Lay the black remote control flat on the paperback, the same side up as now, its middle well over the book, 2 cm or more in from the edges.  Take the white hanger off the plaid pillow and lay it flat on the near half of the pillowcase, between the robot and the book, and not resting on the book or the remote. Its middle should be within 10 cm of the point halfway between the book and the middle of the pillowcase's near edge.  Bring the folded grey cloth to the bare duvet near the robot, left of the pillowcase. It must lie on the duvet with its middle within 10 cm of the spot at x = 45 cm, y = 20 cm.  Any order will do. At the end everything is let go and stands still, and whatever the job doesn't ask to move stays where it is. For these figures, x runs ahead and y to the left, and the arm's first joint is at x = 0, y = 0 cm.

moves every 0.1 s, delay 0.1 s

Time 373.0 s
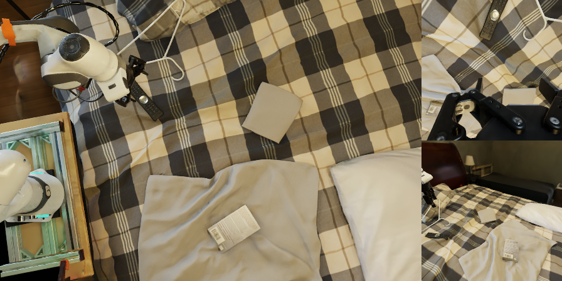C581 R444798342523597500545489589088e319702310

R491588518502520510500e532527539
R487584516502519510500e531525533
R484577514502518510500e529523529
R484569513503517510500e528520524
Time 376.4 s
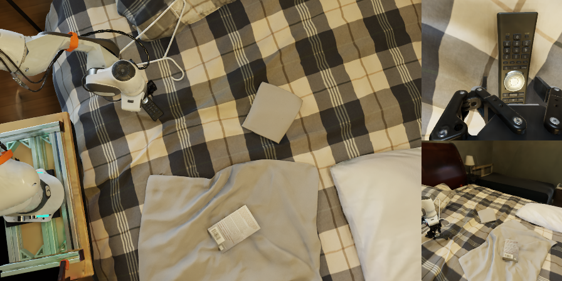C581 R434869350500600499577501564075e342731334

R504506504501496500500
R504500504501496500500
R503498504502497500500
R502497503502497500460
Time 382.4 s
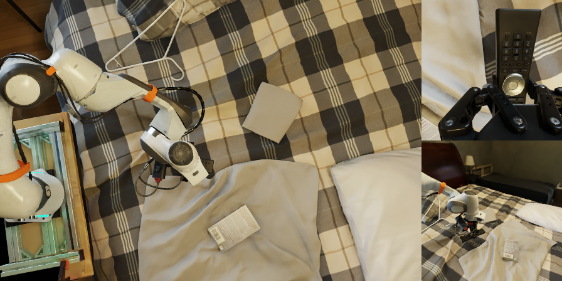C581 R483848283499600501512499599048e389723325

R539509458498483499490
R538509458498483500490
R538510459498483500490
R538510459498483500490
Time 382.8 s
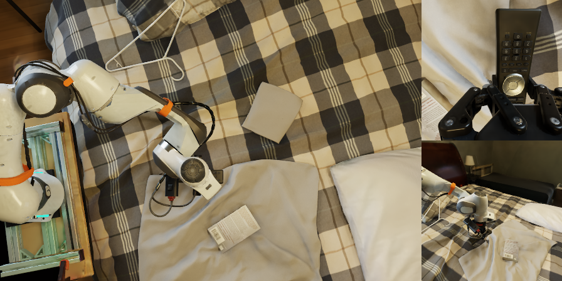C581 R492848272500600501499499600048e399725320

R538510458499483500490
R538511458499483500490
R538512458499483500490
R538512459498483500490
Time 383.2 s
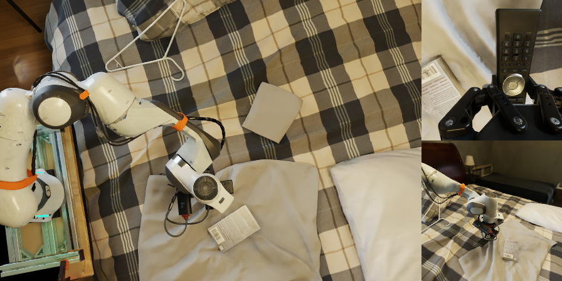C581 R501847260500600501486499599048e409729314

R537513459498483500490
R537514460498483500490
R537515460499483501490
R537515460499482501490
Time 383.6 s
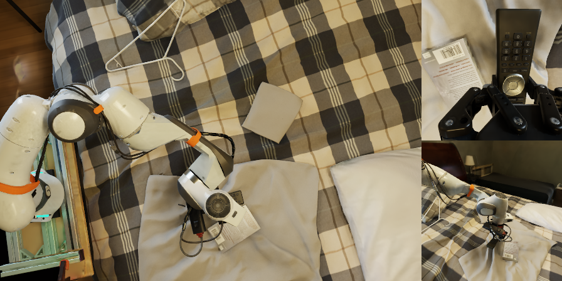C581 R510847248501600500473500596048e417732306

R537516460499482501490
R537516461500482500490
R536519463500483500490
R533520467500484501490e525536464
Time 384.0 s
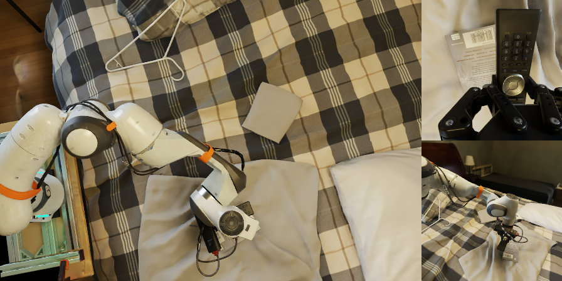C581 R519847236501600500461501592048e425737297

R527521474500486501490e520536471
R520527484499487501490
R515532492499488500490
R512534499500489500490
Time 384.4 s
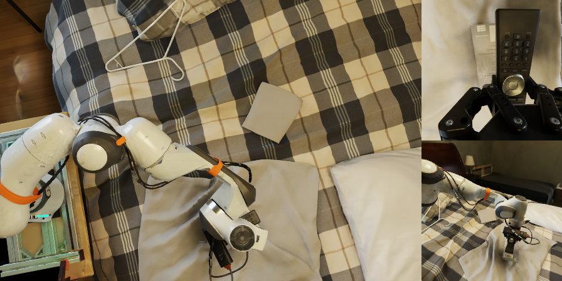C581 R524849228500600499452500588048e429742290

R510533501500491499490
R509529501501492499490
R509527501502494498490
R509526501502495498490e504524493
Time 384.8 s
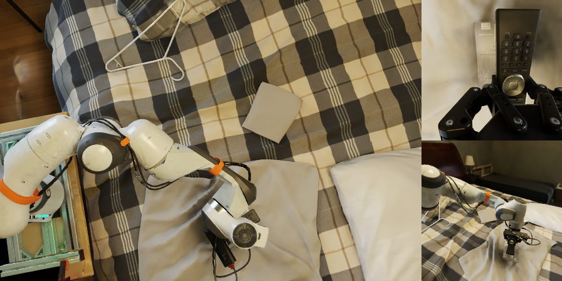C581 R524853229498600498448501585048e430746290

R509526501502496498490e504524493
R508526500502496498490
R507524499501496499490
R507520499501496499519
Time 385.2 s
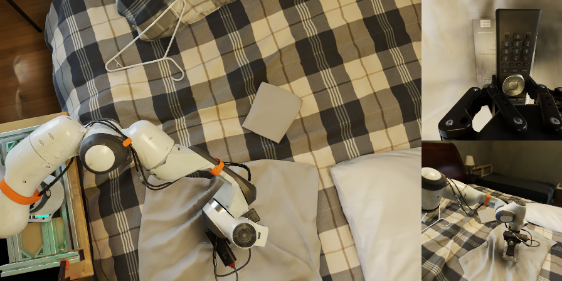C581 R524857229499600498448501585048e430748289

R507517499502496498519
R507515500502496498519
R507515500502497498512
R505514499501497499500
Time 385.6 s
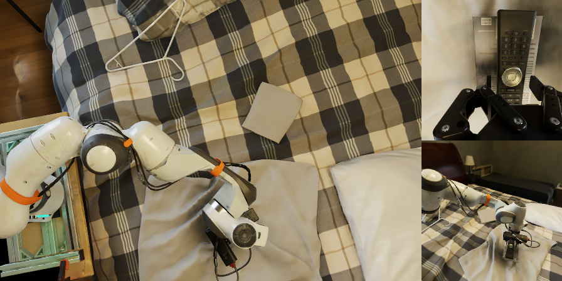C581 R526858229500600500446500584067e431750289

R503512499
R501507499
R501503500
hold
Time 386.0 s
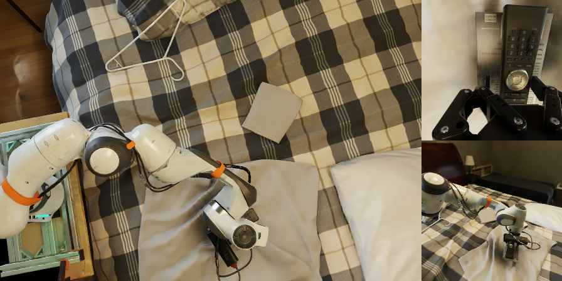C581 R526862228500600500445500583067e431753288

R501496501
R500496501
R499497501
R498498501
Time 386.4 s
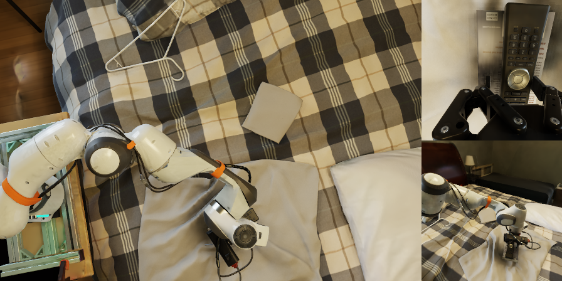C581 R527861228500600499444501583067e431753287

R498498501
R498498501
R498498501
R498498501
R498498501
R498498501
R498499502
R498500502
R499500502
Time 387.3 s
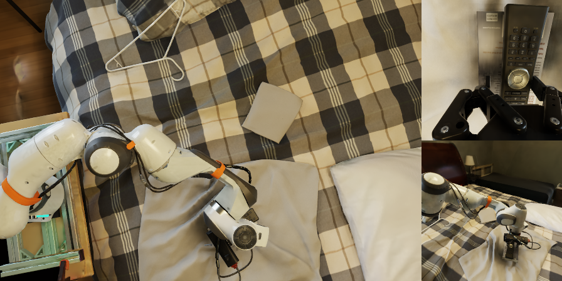C581 R526861228500600500445500583067e431752288

R499501502
R499501502
R499501502
hold
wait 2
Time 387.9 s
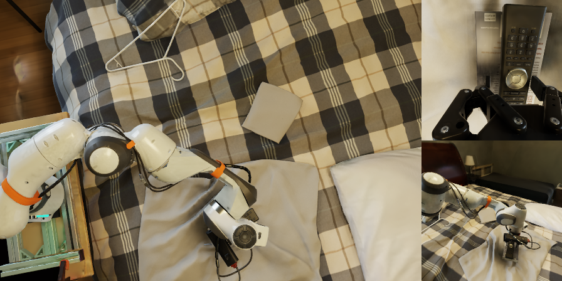C581 R526861229500600500445500583067e431752288

hold
hold
R501489499
R501478499
R500465499500499499500
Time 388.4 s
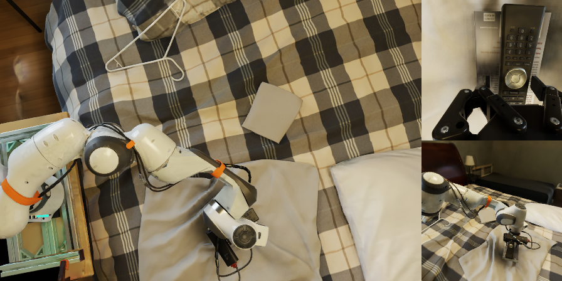C581 R526860229501600501445500584067e431751288

R499455498499497499500
R498457508499495498495
R498463519500494498495
R498478531500493498500
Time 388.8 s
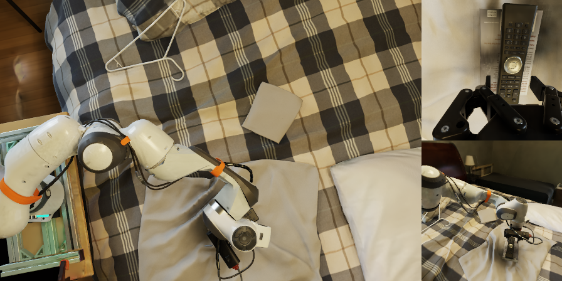C581 R528848231505600502443501582062e429745291

R499489539499493498500e485497529
R500497541498493497500e484503530
R503500541498493496500
R506501539498494495500
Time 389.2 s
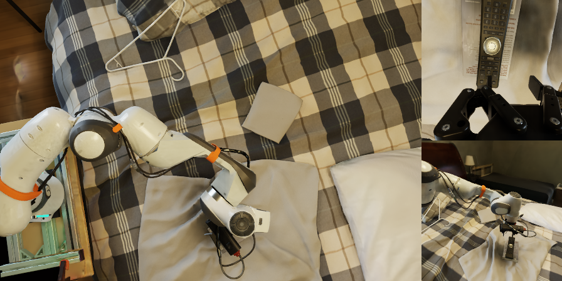C581 R528846246506600504438501578062e425742298

R509501536498494494500
R510501535498494494500
R511501536498494494500
R511502538498494494500
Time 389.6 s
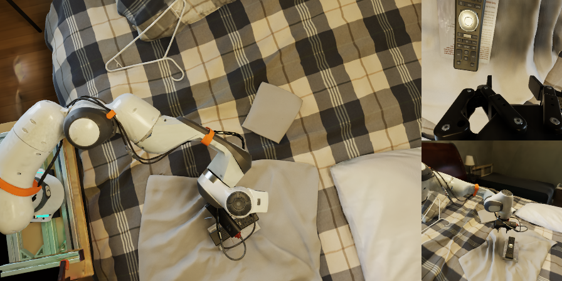C581 R529846259509599505433503575062e421742305

R512503539498494494500
R512503540499494493500
R512503539499494493500
R512503539499494493500
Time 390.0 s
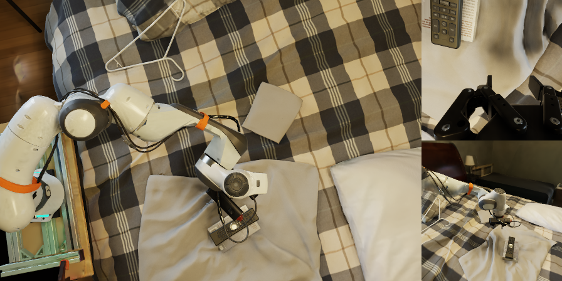C581 R530847273513599506429506571062e417742310

R512503539499494494500
R513503540499494494500
R515503541499494493500
R516503542499494493500
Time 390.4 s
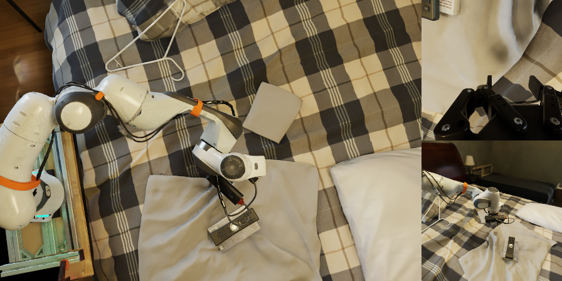C581 R531847286517598507426508566062e413742314

R517503543499494493500
R517504543499494493500
R518505542499494493500
R518506542499495493500
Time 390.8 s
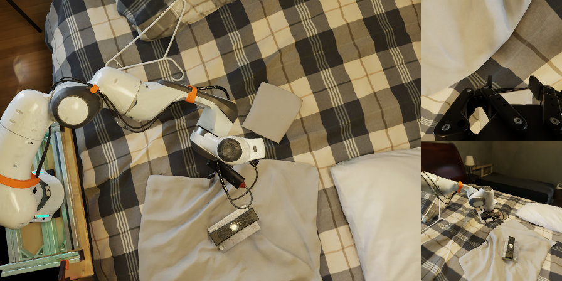C581 R532847300521597510422511562062e410743317

R518507542499495493500
R518508542499495493500
R518508543499495494500
R518509543498496494500
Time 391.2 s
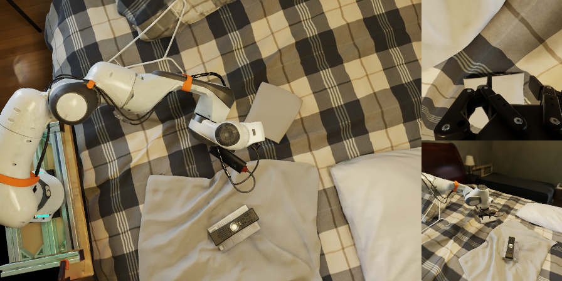C581 R534847314525596513419513556062e408744319

R519509543498496493500
R518510544499496493500e502520499
R517510543499496493500e504520498
R515510531499498495500
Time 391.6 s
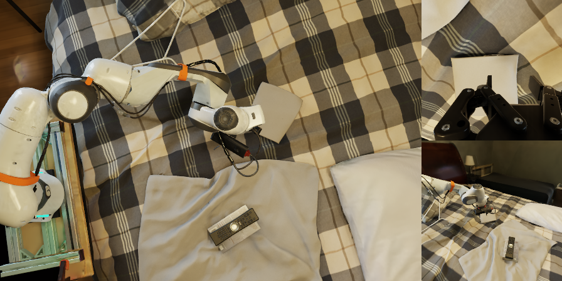C581 R536848328529595515416517552062e407746320

R515508526498498496500
R515508521497499496500
R514508520497499496500
R513509518497499497500
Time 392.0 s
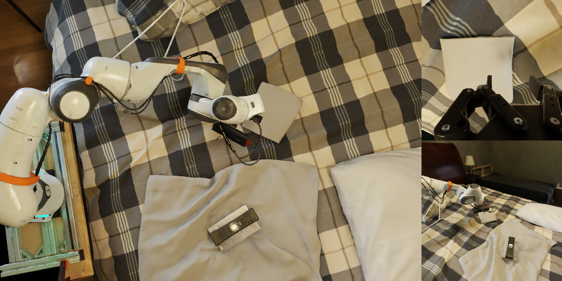C581 R538848336531594517415519550062e406748320

R512510515497499497500e508514494
R511510512497499497500e508512493
R511509510498499498500
R511507509
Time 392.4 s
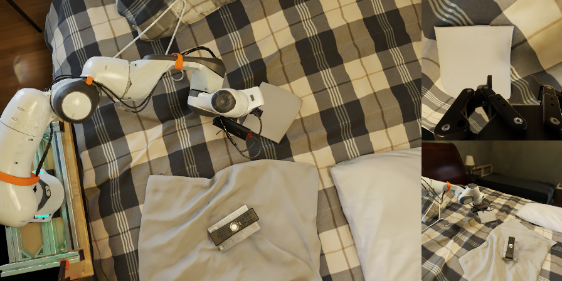C581 R538849341532593517415521548062e407749320

R512506508499500498500
R512506508
R511507507
R510508504
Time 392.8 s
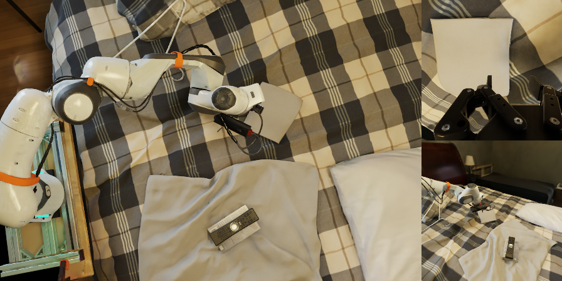C581 R539849344532593518414521547062e407750320

R509509501498501498500
R509509499497501498500
R509509498497501499500
R508508499e507508494
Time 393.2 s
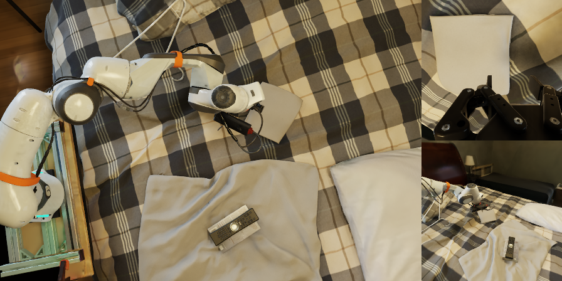C581 R539849344533593517415522547062e408751319

R506505501
R504502502
R502499503
R500498502
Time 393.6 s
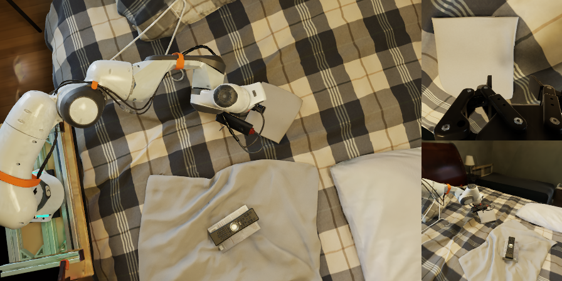C581 R541851344534593515415523547062e409753318

R499498501
R498499500
R498499499
R498499499
R498499499
R498499499
R498499499
R498499499
R498499499
R498499499
R498499500
R498498500
R499498501
R499498501
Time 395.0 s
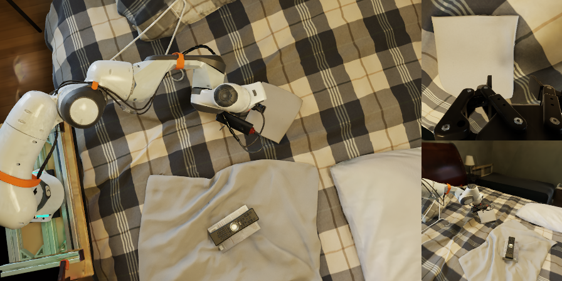C581 R541851344534593515415523547062e409753318

hold
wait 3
R502509500
R506518501
R509529501
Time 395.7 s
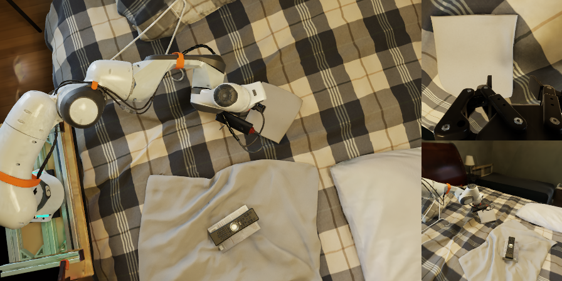C581 R541851344533593516415522547062e410753317

R514539500
R515542500
R514543500
R511538502e517531477
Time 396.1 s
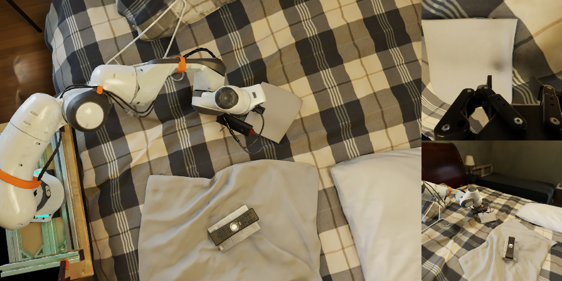C581 R542860344533593515415522547062e412758315

R509533504e516526478
R509522505
R510512504
R510507502
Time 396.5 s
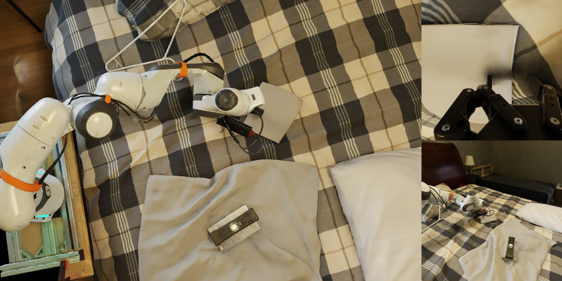C581 R542867344533593515414523547062e415762312

R508506502
R506508501501501499460
R505508502501500499460
R504505503501500499460
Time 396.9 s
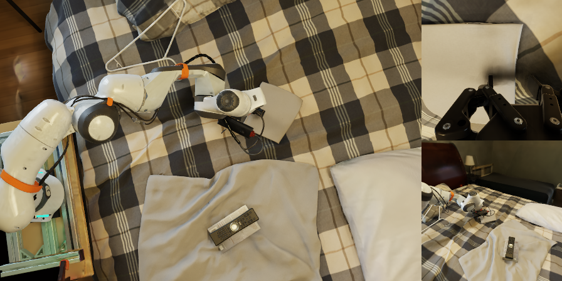C581 R543868343533593515415523548049e416763310

R503502505501499499460
R499501506501499500461
R497502504500499501470
R497503500500500501480
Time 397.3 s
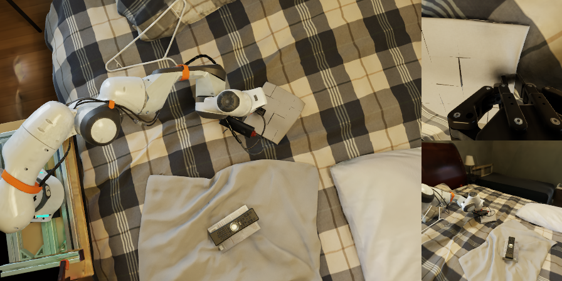C581 R545867345535592516415524547011e417765309

R497503497500500501489
R498502497500500501490
R498502497500500501490
R498501497
R498501497
R498501497
R498501497
R497490497
R497480497
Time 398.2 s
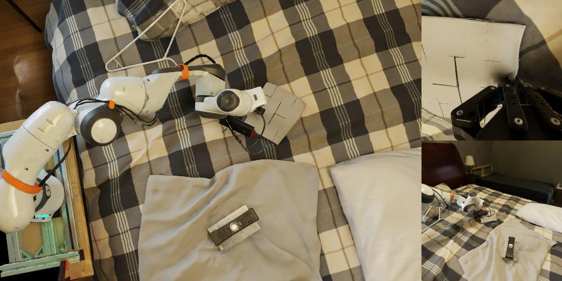C581 R544868345534592516415523547009e416765309

R493468497
R490457498
R484448501
R479443502
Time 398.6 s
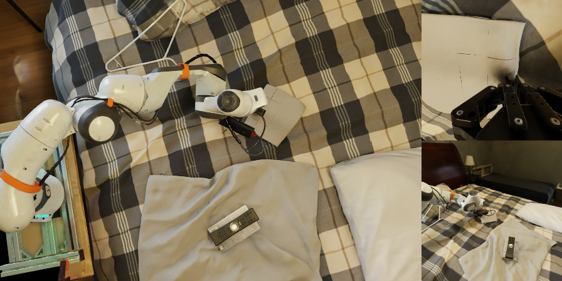C581 R544863344534593515416523548009e415760312

R474444502
R471446500
R475459499
R480470499
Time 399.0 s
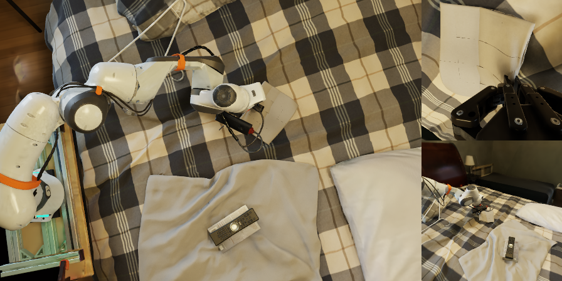C581 R540851344535593515416524548009e411750317

R486480498
R490485499
R493487500
R494486502
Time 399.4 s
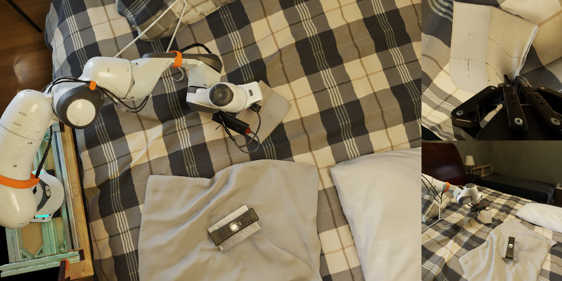C581 R538849343534593515415523548009e408745319

R495486503
R497489502
R498493501
R499498499
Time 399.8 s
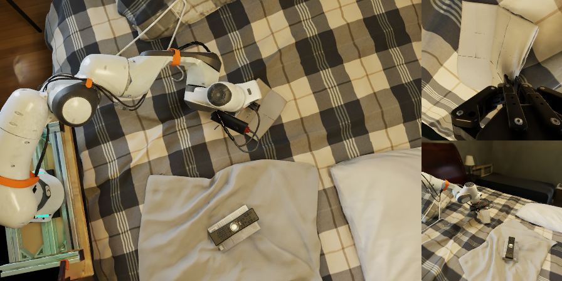C581 R536845344534593516415523547009e407743319

hold
R502503499
R502503500
R502502501
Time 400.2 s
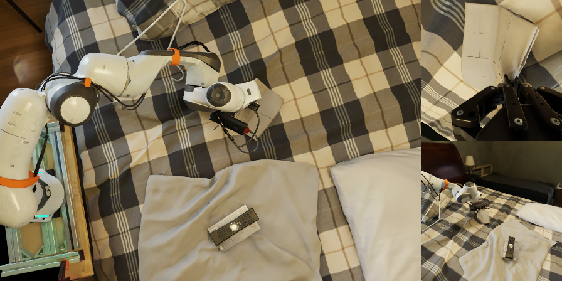C581 R536845343533593516415522547009e406742320

R502502501
R502502501
R502502501
R502502501
R502502501
R502502501
R502502501
R503501501
R503500501
R503500500
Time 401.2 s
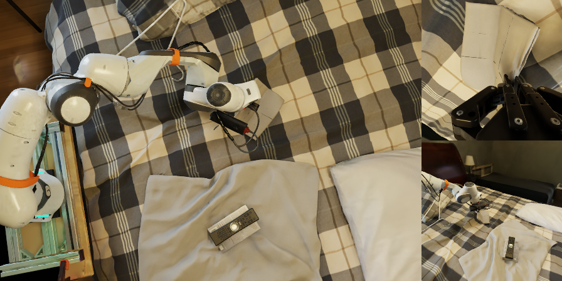C581 R536846344533593516414523547009e407742320

R503499499
R503499499
R502499499
hold
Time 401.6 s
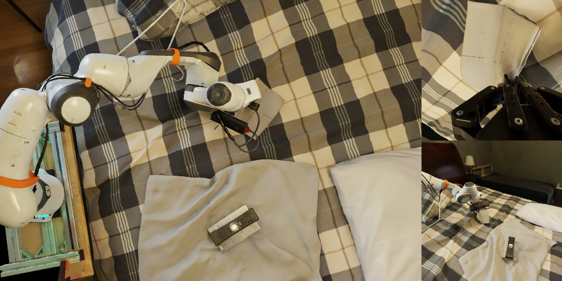C581 R536846344534593516414523546009e407742320

hold
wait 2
R492492497499500501491
R484484495498498502491
R474475492497496503491
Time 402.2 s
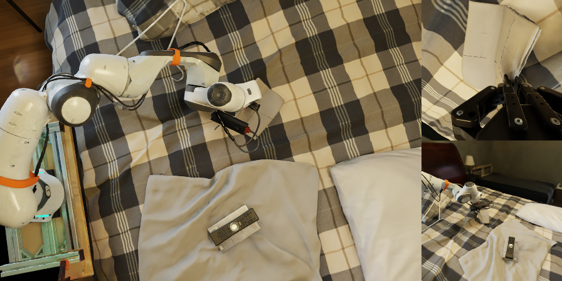C581 R537845343534593516415523547009e406741320

R462467490497494504491
R453462489497492506491
R447460487496491507491
R442463485496491508491
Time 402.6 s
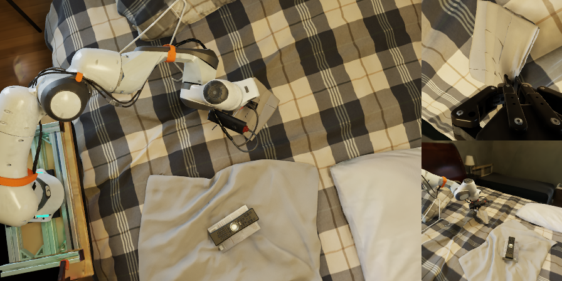C581 R532836342533593514413524543009e401734322

R439467483496491508491
R435474481496490508491
R432480480496490509491
R430488480496490509491
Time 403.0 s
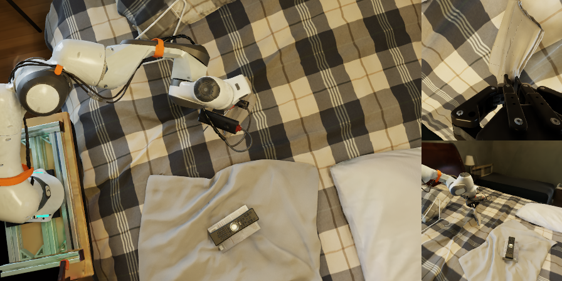C581 R521827338528595513409522536009e393723323

R429494480496490509491
R429501480497489508491
R429506480497489508491
R430510481497489508491
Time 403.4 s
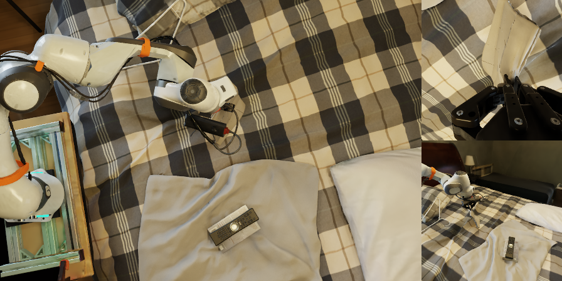C581 R506827334522597511406518529009e385715323

R432512482496490507491
R434514484496490506491
R436516485496490506491
R438519486496489506491
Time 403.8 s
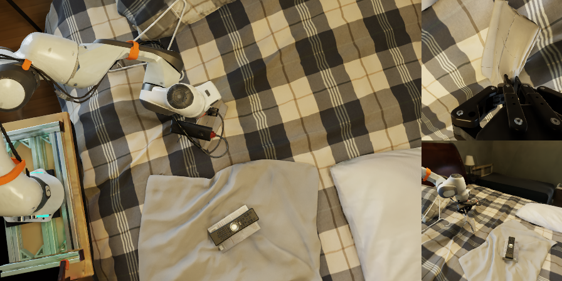C581 R492832330516598509404514523009e379711323

R440522488496489505491
R442525490497489505491
R442527492497490505491
R443528493498490505491
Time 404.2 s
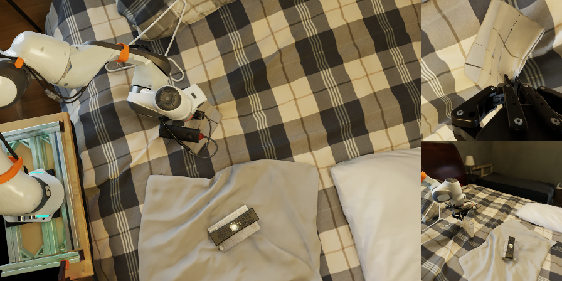C581 R479839327511599505402510515009e374710324

R444528494498490505491
R444527494498490505491
R445527494498490505491
R445527494498490504491
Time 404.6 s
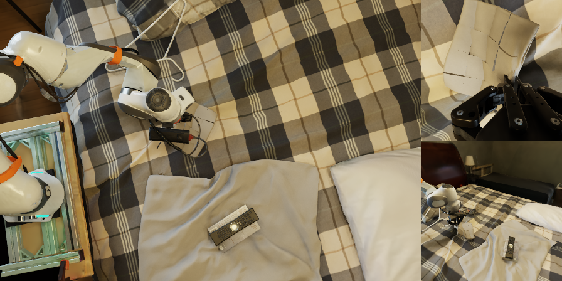C581 R467847326506600503401506508009e371710325

R445527493498490504491
R446526492497490504491
R447525492497490504491
R451522492498492503491
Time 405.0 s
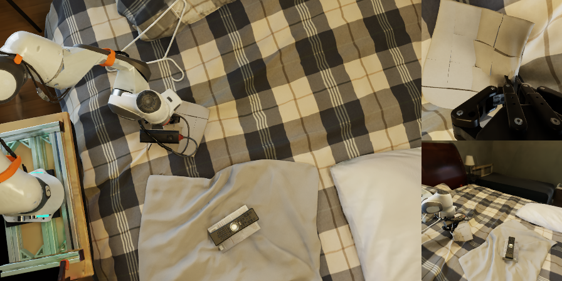C581 R455856326502600501400502502009e369711326

R455520492499494502491
R466513491499495501491
R469511491499496500491
R471510491499496500491
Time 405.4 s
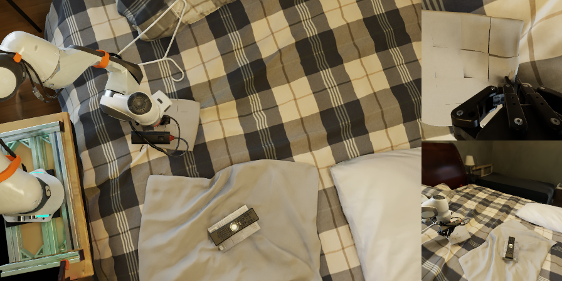C581 R447860325500600501400500501009e367712327

R471510492499496500491
R473508492498496500491
R475507492498495500491
R477506492498495500491
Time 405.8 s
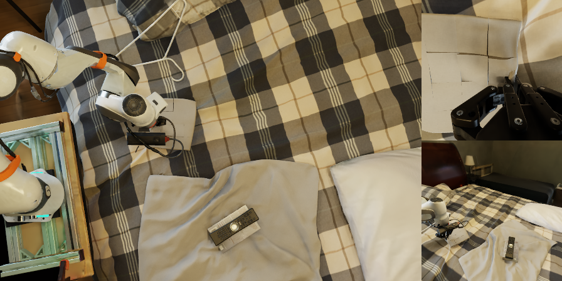C581 R443863325501600501400501501009e366712327

R477506491498496500491
R477506491498496500491
R477507490498496500491
R478506491498495500491
